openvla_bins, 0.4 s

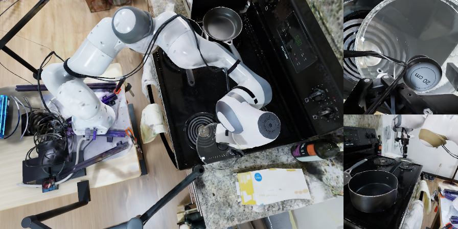R 215 125 826, -11 28 95, 62 77 -16, 75. Camera 961, 0 -29 -96

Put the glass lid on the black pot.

127 128 128 128 128 128 215
